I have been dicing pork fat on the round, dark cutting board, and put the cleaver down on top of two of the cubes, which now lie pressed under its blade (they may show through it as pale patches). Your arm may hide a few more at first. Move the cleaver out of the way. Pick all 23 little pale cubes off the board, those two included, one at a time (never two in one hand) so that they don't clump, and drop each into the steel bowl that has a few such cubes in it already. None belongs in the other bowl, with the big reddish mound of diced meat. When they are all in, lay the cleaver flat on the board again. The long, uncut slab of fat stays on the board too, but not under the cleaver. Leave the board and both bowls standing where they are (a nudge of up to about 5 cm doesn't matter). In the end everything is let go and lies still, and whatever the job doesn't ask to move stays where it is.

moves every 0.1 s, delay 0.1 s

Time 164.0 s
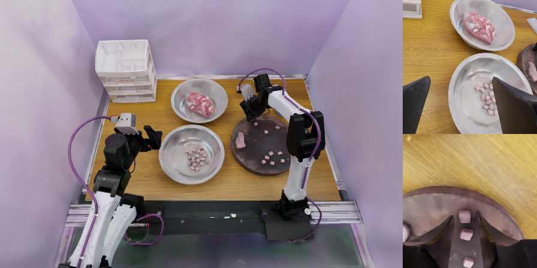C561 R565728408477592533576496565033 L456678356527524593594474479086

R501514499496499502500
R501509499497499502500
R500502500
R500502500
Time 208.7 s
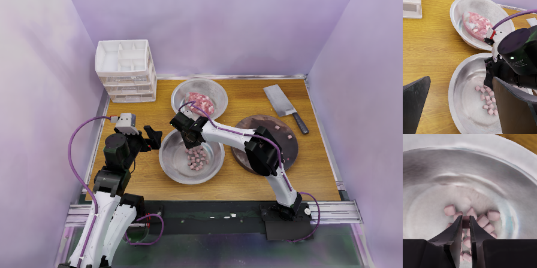C561 R495731371486590541593498537009 L456678356527524593594474479086

R501500499499500500528
R501500499499500500528
R500500499499500500525
hold
hold
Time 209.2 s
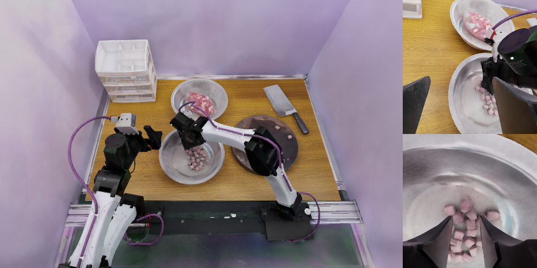C561 R495731371486590541593498537036 L456678356527524593594474479086

hold
hold
R505489498499503500500
R510478497499507500500
R522468496499510501500
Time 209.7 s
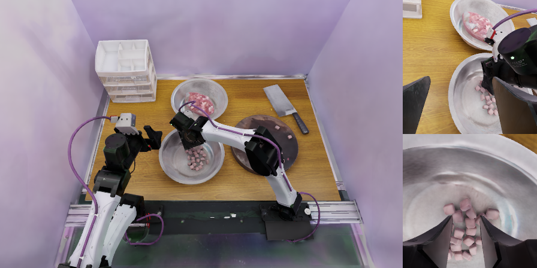C561 R495731370487591540593497537036 L456678356527524593594474479086

R532460495500512501500
R542457495501514501500
R550462495501515500500
R555476494500515498500
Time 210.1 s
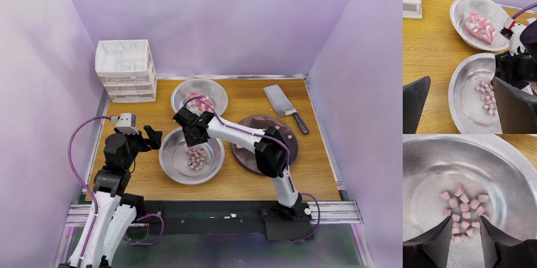C561 R501720369488591541596500528036 L456678356527524593594474479086

R557488492499515497500
R557494491498515497500
R556494491498515497500
R554493492499515498500
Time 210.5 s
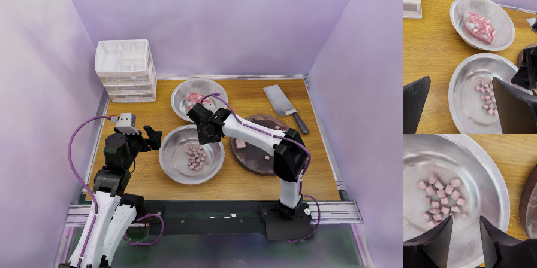C561 R516714367494591541599500516036 L456678356527524593594474479086

R554494492500514498500
R555497490499514498500
R556500490499514498500
R555501490499514498500
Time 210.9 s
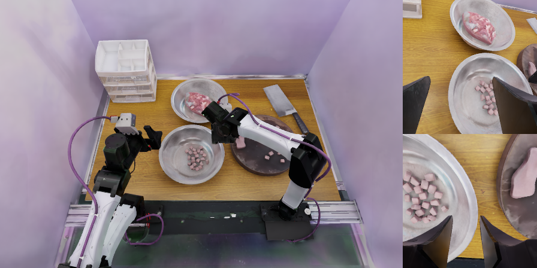C561 R530711365499591541600500503036 L456678356527524593594474479086

R555504490499514497500
R554505490499513497500
R554508489499513497500
R554510488498513497500
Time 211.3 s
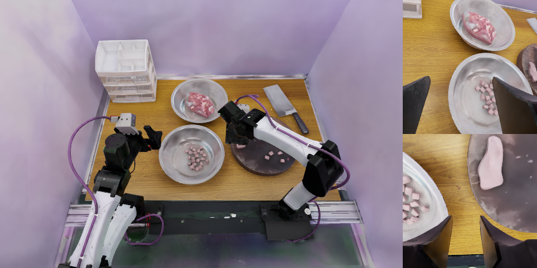C561 R545710363504591540599501490036 L456678356527524593594474479086

R553511488498513497500
R552513489498513498500
R551515488498513498500
R550518487498512498500
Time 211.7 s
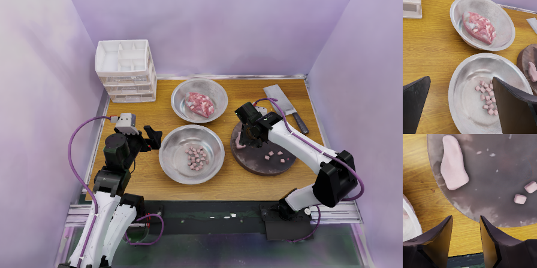C561 R558711360509592539598500478036 L456678356527524593594474479086

R547519488498511499500
R543524490499510499500
R539526492499508499500
R525522494499504500500
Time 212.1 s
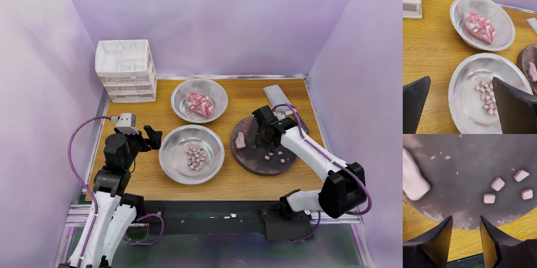C561 R576716356517592535592498462036 L456678356527524593594474479086

R518523496
R512524497
R512526496
R510523496
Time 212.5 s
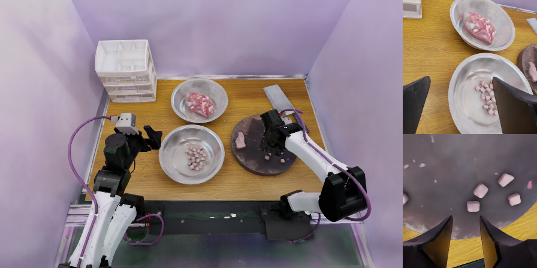C561 R582721355519592533590497457036 L456678356527524593594474479086

R505520499501497501500
R501518500501497501500
R500518499
R500518498
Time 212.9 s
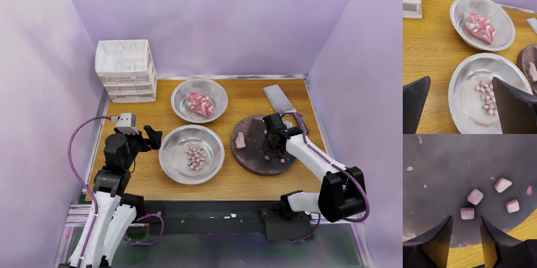C561 R584725355519592534591497458036 L456678356527524593594474479086

R500519497
R501520496
R501518496
R501516495
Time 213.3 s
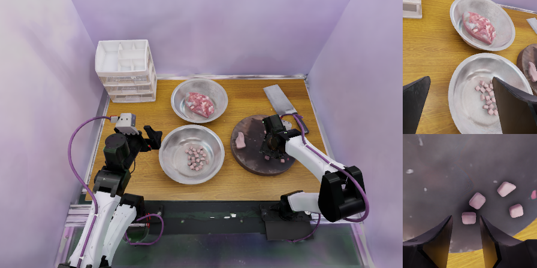C561 R584727356518592536591498458036 L456678356527524593594474479086

R501514495
R501513495
R502513494
R502513493497499500500
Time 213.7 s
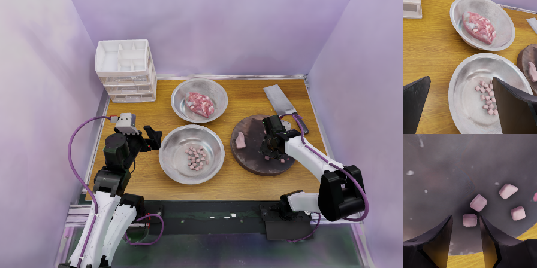C561 R584728356518591536591499459036 L456678356527524593594474479086

R502511494
R501506497
hold
hold
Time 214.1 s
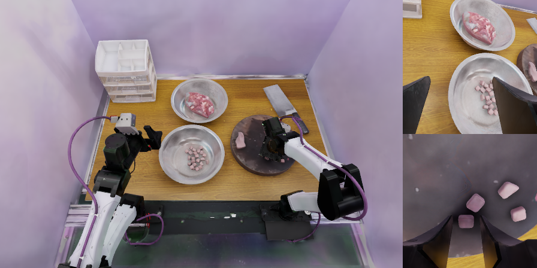C561 R584731354518592534591498459036 L456678356527524593594474479086

hold
hold
hold
hold
R500501499500500500464
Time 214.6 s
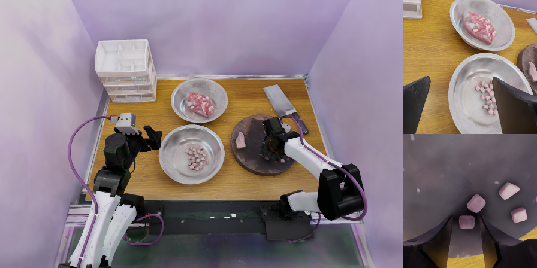C561 R584731355517592534591498460036 L456678356527524593594474479086

R500501499500500500464
R500501498500500500477
R500501498499500500488
R500501498499500500488
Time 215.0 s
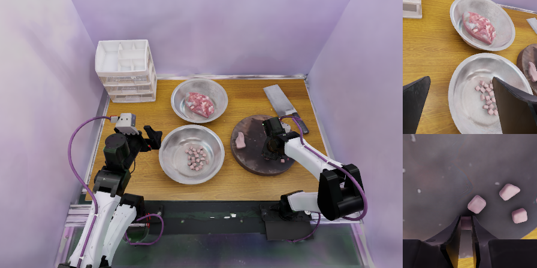C561 R584731355517592535591498460013 L456678356527524593594474479086

R500501498499500500488
R498493498500497500490
R496484498500493500490
R487472499500490500490
R478459500500488500490
R469452504502487500490
R462453504503486501490
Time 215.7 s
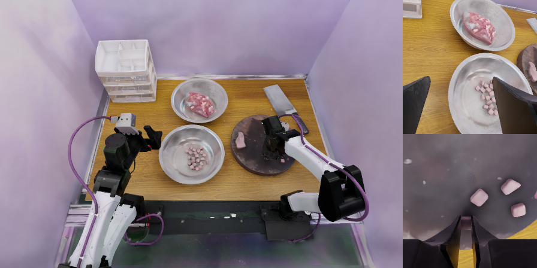C561 R581727355515593535594498466013 L456678356527524593594474479086

R462463499501488500490
R463469497500489499490
R461474499500490499490
R460476500501491499490
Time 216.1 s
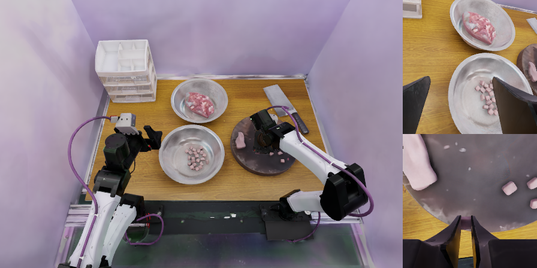C561 R570718356509592538598499480013 L456678356527524593594474479086

R460478501502492499490
R460478503503493499490
R459480504503493499490
R459481505503493499490
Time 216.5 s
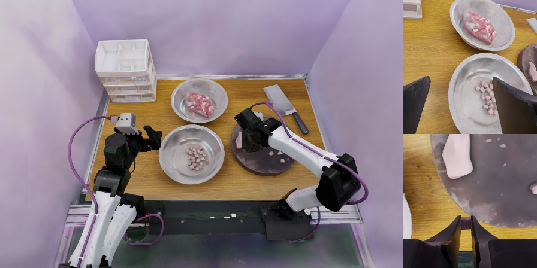C561 R557715356504593538600499493013 L456678356527524593594474479086

R458484504504492500490
R458486504504492500490
R457488504504492500490
R455488506505492500490
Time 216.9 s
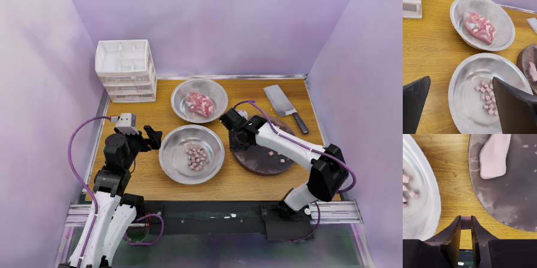C561 R542714357500593537600498505013 L456678356527524593594474479086

R454491507505492501490
R454493507505492501490
R454496508506491502490
R453498508506490502490
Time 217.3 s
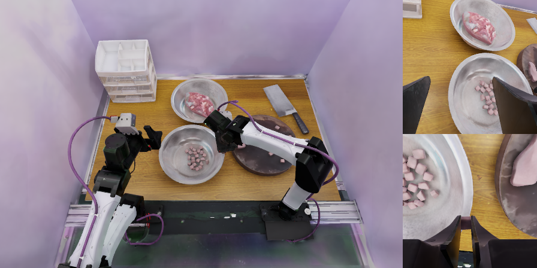C561 R530716357497593537599497515013 L456678356527524593594474479086

R454502508506489503490
R453504509507489503490
R464499508506492504490
R468500507506492504490
